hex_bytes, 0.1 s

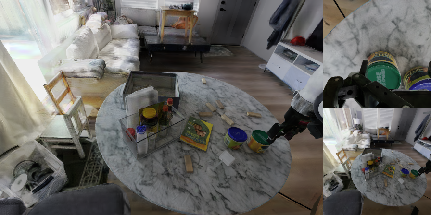R 502 469 402, 1 100 1, -97 2 -26, 88. Camera 596, 5 63 77, 100 -7 0

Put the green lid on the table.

7EC7DC873809803800000
